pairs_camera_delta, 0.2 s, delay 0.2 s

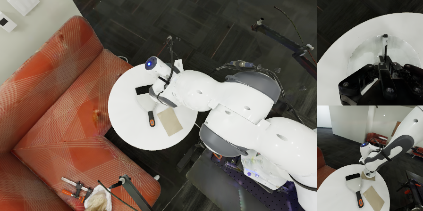R 109 -130 995, 43 17 89, 10 97 -24, 9. Camera 998, 0 -23 -97

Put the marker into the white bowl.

position x=-1 y=+0 z=+2 rotation rx=+0.2 ry=-0.3 rz=+0.2 grip=-6
